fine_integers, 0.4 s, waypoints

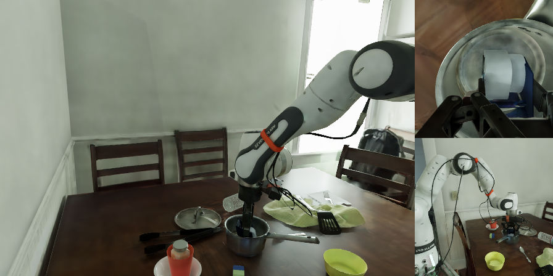R 593 -208 69, 0 0 -100, -42 91 0, 55. Camera 185 565 578, 60 -77 -22, -79 -62 3
59311,-20770,6851,-6703,30646,53,5474

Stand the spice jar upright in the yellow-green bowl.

59576,-19320,13566,-6416,30732,125,7201
